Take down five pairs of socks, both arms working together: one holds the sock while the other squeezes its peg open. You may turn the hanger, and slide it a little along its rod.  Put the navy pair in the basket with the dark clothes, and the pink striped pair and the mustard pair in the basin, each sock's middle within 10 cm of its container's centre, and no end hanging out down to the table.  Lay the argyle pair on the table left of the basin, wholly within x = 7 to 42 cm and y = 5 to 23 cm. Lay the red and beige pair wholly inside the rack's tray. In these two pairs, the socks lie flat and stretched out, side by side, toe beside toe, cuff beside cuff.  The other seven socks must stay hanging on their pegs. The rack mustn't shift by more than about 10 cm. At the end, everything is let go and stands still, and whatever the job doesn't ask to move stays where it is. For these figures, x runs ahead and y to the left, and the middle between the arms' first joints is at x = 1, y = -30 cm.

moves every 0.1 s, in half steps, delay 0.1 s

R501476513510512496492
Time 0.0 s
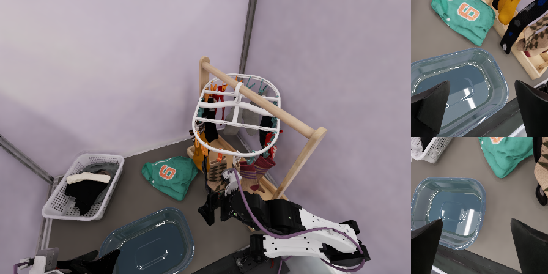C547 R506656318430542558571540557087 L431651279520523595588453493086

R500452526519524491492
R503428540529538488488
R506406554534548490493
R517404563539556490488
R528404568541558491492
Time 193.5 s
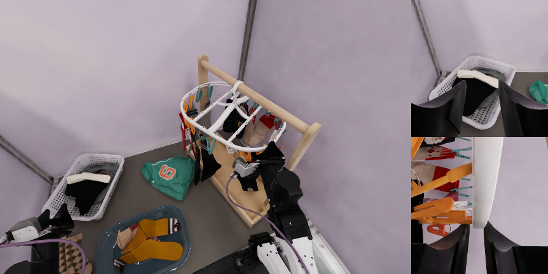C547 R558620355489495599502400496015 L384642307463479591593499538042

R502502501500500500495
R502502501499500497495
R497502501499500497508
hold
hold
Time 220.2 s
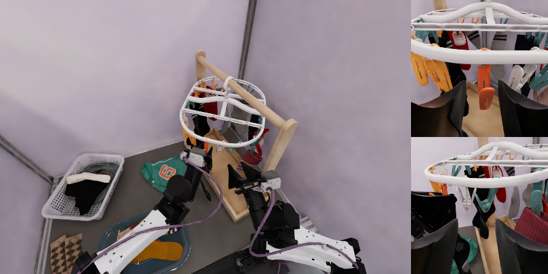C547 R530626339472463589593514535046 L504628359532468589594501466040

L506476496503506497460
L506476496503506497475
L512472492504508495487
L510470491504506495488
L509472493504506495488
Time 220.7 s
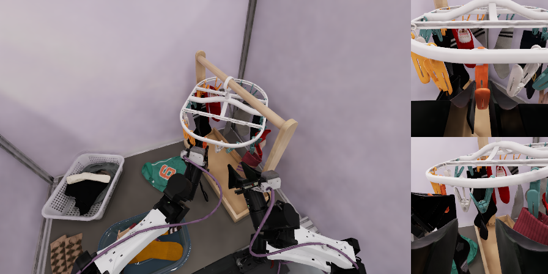C547 R530626339472463589593514535046 L503629360532470590594501467013

L508472492506506496490
L505474493507504494490
L492476499507510494490
L478476506507514494490
L470476509507518494490
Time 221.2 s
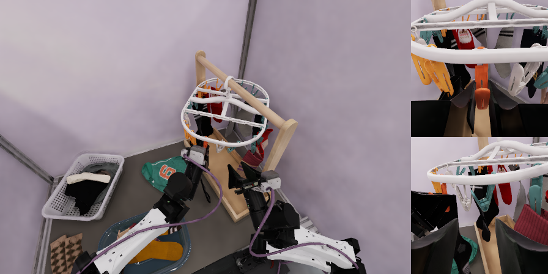C547 R530626339472463589593514535046 L504629361535471589593501464013

L466476510507518494490
L465476505506514496490
L476478494506510496490
L480478490506510496490
L481478488506510496490
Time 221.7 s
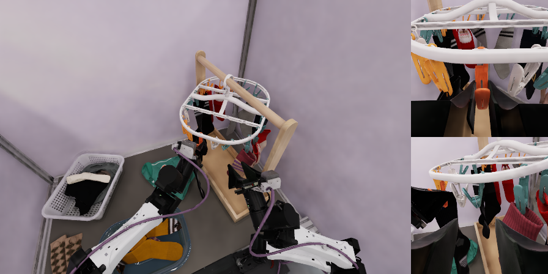C547 R530626339472463589593514535046 L499629365541470586590500457013

L478478491506510496490
L476478490506510496490
L476476490506508496490
L479476487506506496490
L483476484506502496490
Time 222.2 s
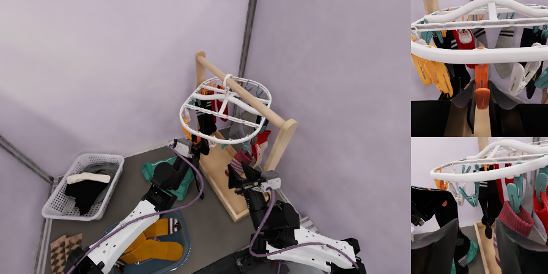C547 R530626339472463589593514535046 L498629367546470584588500452013

L486476481
L486476481
L486476481
L486476481
L488476482
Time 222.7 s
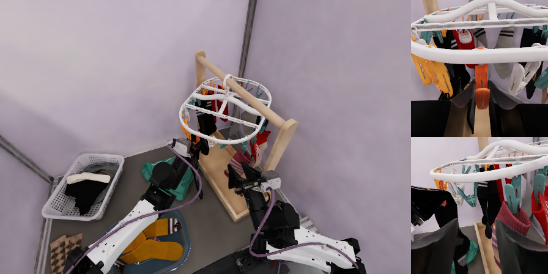C547 R530626339472463589593514535046 L497629366546470584588500452013

L490474487506500496490
L490476492506500496490
L494478493
L496480494
L497482497
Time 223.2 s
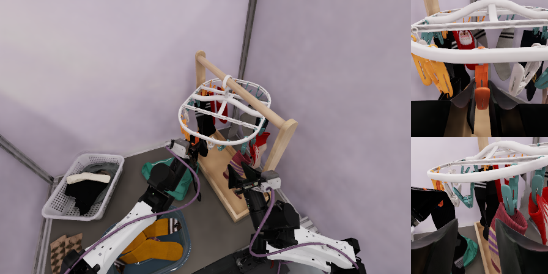C547 R530626339472463589593514535046 L496628365546470583588500452013

L497484497
L499486497
L499486497
L499488497
L499490497
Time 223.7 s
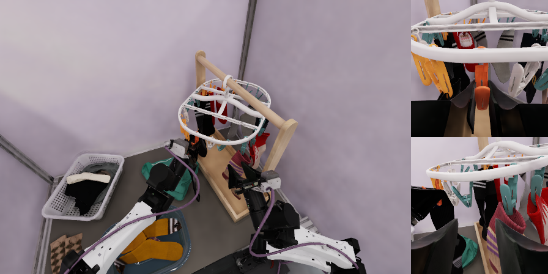C547 R530626339472463589593514535046 L496627365546469583588500452013

L499490497
L499490497
L499492497
L501494498
L501494498
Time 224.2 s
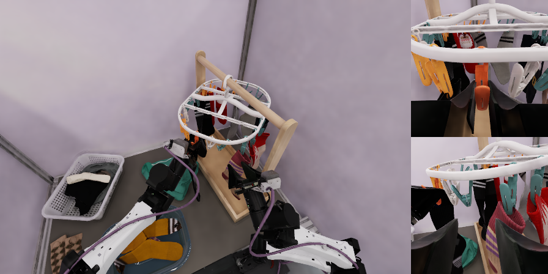C547 R530626339472463589593514535046 L496627365546468583588500452013

L500496500
hold
hold
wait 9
L486500512497504501490
L473502523497510501490
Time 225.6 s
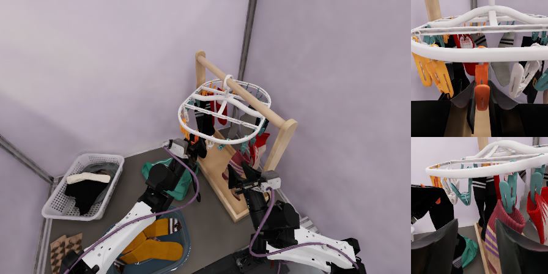C547 R530626339472463589593514535046 L496626365546467582587500451013

L460502533497516501490
L455504540497518501490
L460506544497518501490
L469516548496520500490
L480528554493522501490
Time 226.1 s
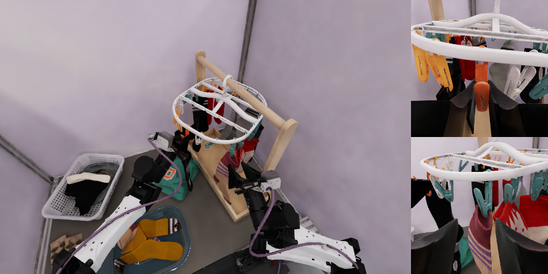C547 R530626339472463589593514535046 L485621370553463576582501443013

L487546564490522502490
L491560570488522504490
L489564573485520505490
L488566575485518505490
L489568578483518504490
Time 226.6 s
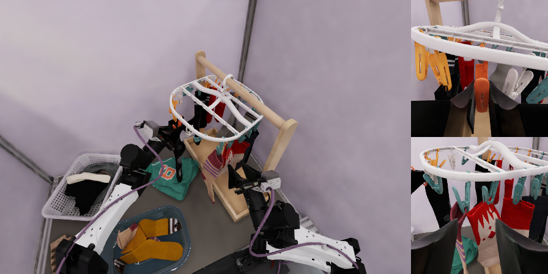C547 R530626339472463589593514535046 L479618378564461566573503432013

R476494512500496500500 L495570563481510503490
R457488519498494499500 L501570550480504502490
R442484524498490499500 L507572540478498502490
R457480515499490502500 L507570540478496502490
R471468507502490510500 L505570541478494502490
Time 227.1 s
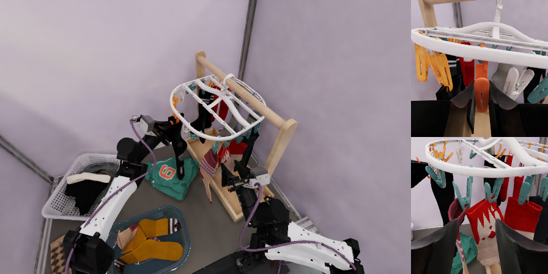C547 R521628343468467589593509537046 L478618380569461560567504426013

R483462504503492514500 L504568543480492502490
R486458507503494514500 L502568542480492502490
R488458508504496512500 L502568538480492502490
R492458508504496512500 L501566533480492502490
R496458505505496515500 L502558527481494503490
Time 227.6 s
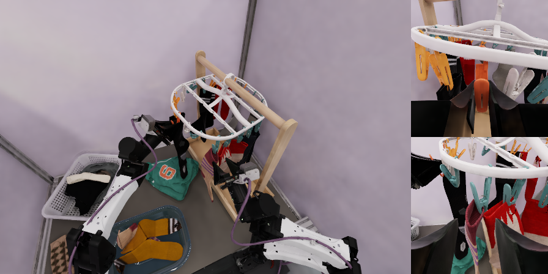C547 R516628344464467587591509541046 L478619383568460561568503427013

R498456504505498515500 L502550520481496503490
R498458504505498515500 L499546517483496504490
R500456504505498515500 L498540516485496505490
R508454501505500515500 L497534512490498504490
R513454499505500515500 L498528510492498503490
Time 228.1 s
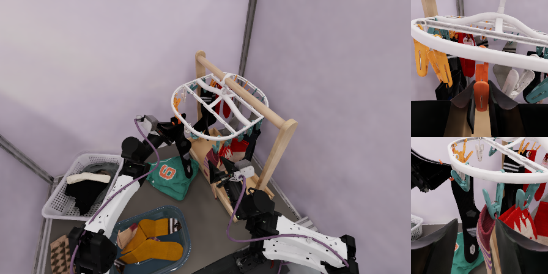C547 R512628346462468587590509543046 L478624385567465565569499428013

R516456498505502515500 L498520506
R516458498505502515500 L498510504
R518460499505502515500 L497504501
R518460499505502515500
R516464498504502512500
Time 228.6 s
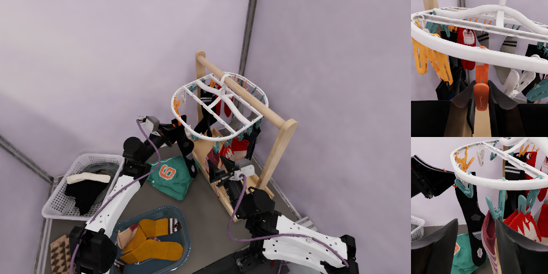C547 R513625345463466586590511543046 L479626385567467566570498428013

R512476498502502510500
R507488499
R504500500
R502504501
R502504501
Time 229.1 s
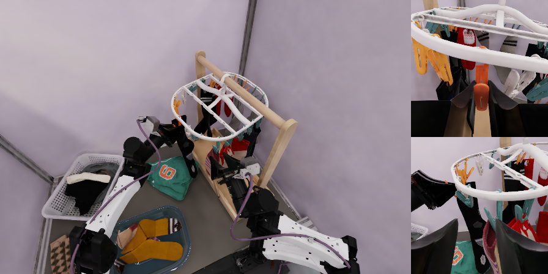C547 R514622345464463586589514543046 L479627385567467566570498428013

R502504501
R502504501
R502504501
R502504501 L501496498
R502504501 L501496498
L501496498
L501496498
L501496498
L501496498
L501496498
R498504499 L501496498
L501496498
hold
L501496498
R507516514499490497500
R515526526499478497500
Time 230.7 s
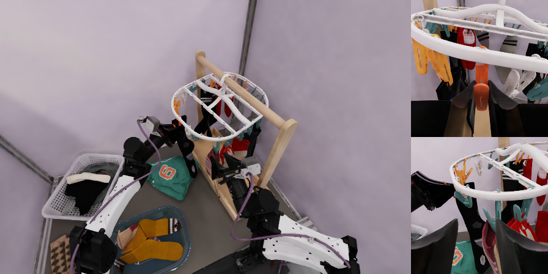C547 R515622345465463586589515542046 L479627385567467566569498428013

R515536537499470497500
R492548536498458495500
R446552536495452491500
R423546539492456492500 L501496498
R415530543493464495500 L501496498500500500528
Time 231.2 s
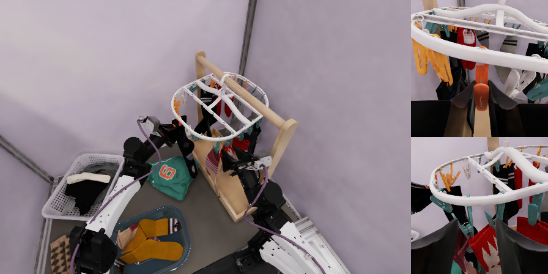C547 R522625356460462584587514547046 L479627385568467566569498428013

R423514544497474497500 L501496498500500500528
R455492525504484502500 L500496500500500500525
R481468505510490506500 L499488497
R497452492513494510500 L477486473
R503448488515496511500 L457486452507500499500
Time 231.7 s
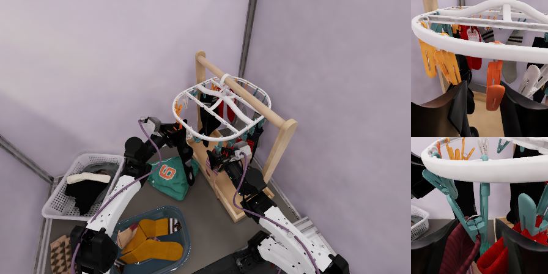C547 R511634363450472582582514555046 L479629386568469567569497428040

R504452491513498510500 L443490429507498499500
R503456493512498507500 L433456407517494496500
R503462493510498506500 L447418415526494494500
R494474498507504505500 L463412407531488493500
R483492504504508502500 L474432407529482493500
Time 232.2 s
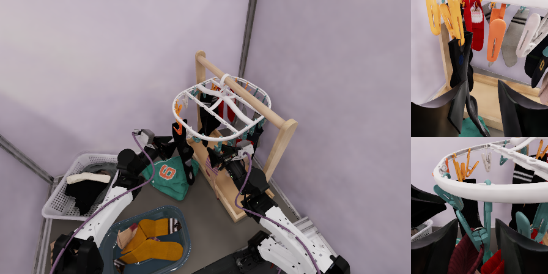C547 R512628362450465579581514557046 L471637376566474571572494431040

R476502510500512500500 L475468403522476494500
R476504512501518498500 L485476405522470494500
R476512520497522497500 L499472404526468494500
R483512521498524495500 L503470408526466494500
R486510522498526495500 L517474423527468492509
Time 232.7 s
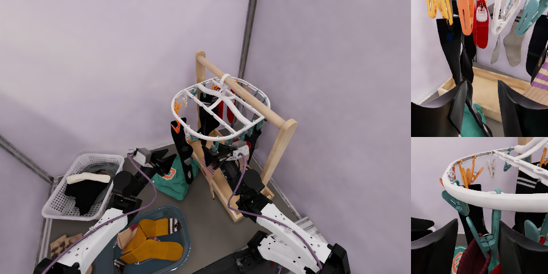C547 R506627362454463581583515554046 L470645360555473579581496442040

R487508521500528496500 L527476440527468492509
R485510520498526495500 L535482452527470492506
R495506513500522496500 L543488459525474491509
R504506510500516496500 L546492467524476490509
R508506506500512496500 L548504474520476489507
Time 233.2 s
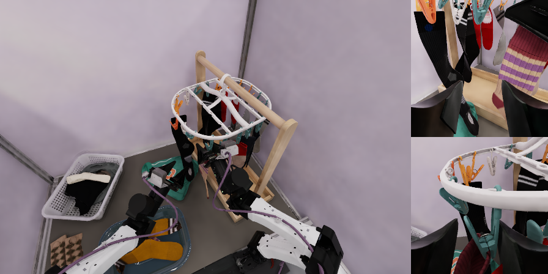C547 R502627365461463585587515547046 L480648351546467582587500451054

R505508504498508495500 L536508480516480492500
R500512504496506494500 L529506482515482491509
R498514504496506494500 L518494484515484491509
R497514503496504494500 L518490484515486491506
R495514502496502494500 L521490481513490490500
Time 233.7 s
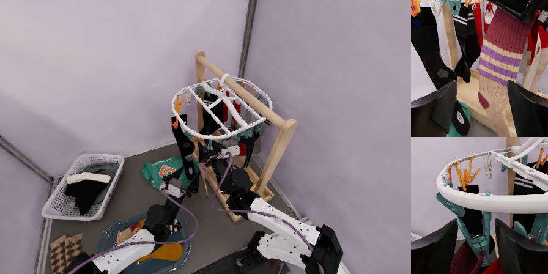C547 R503627365465463586589515543046 L491654349538462585591501460066

R497512503498502495500 L518486484512492492500
R497510501 L512480486512494492500
R497508501 L510476487512494492500
R497506501 L510474487513496490500
R497506501 L514474488513496490500
